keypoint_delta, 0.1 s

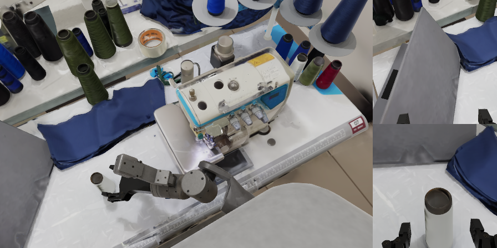R -196 774 184, -89 42 16, 18 0 98, 64. L -451 571 30, -6 61 79, 100 -2 9, 72. Camera 882, 0 91 41, 100 0 0

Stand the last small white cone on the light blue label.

R477509504498501496500500505
